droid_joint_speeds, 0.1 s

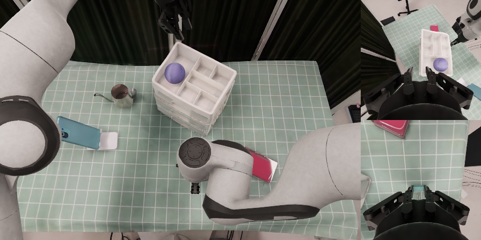R joints -61 31 70 -158 -75 146 125, 309 -118 29, 1 -7 -100, -100 4 -1, 29. L joints 6 65 -68 -42 33 86 42, 687 -71 302, -21 -36 -91, -87 50 0, 38. Camera 175 -64 878, 37 0 -93, 1 -100 0

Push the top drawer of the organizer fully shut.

[0.00, 0.02, 0.00, 0.00, 0.01, 0.00, -0.02, 0.50, -0.09, 0.00, 0.03, 0.15, 0.03, -0.07, 0.03, 0.55]
